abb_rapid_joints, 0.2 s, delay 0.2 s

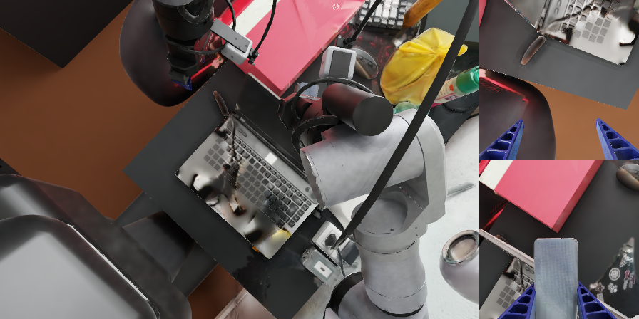R joints -75 -43 33 -103 -72 97 -58, 446 -52 310, 33 33 -88, 56 -82 -9, 36. L joints 67 154 75 -93 127 71 115, 364 161 246, -15 -19 -97, -90 -38 22, 70. Camera 255 -49 873, 6 3 -100, 68 -73 2
T_ROB_R: MoveAbsJ [-75.4,-43.3,32.7,-102.5,-71.8,96.8,-57.9], vmax, fine, tool0;
T_ROB_R: g_MoveTo 35.7;
T_ROB_L: MoveAbsJ [66.6,154.0,75.2,-92.7,126.7,71.1,114.9], vmax, fine, tool0;
T_ROB_L: g_MoveTo 69.7;

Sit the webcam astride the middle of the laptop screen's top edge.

T_ROB_R: MoveAbsJ [-79.7,-44.1,36.6,-97.1,-73.1,97.5,-53.8], vmax, fine, tool0;
T_ROB_R: g_MoveTo 0.0;
T_ROB_L: g_MoveTo 70.4;
